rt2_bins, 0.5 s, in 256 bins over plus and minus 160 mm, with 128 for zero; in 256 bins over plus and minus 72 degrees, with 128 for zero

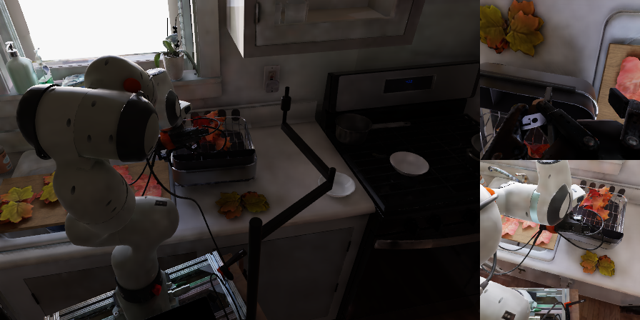R 308 -241 182, 1 -17 -99, 19 97 -17, 77. Camera -635 10 936, 71 -35 -61, -44 -90 1

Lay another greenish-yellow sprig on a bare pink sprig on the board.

0 82 50 99 125 119 102 28
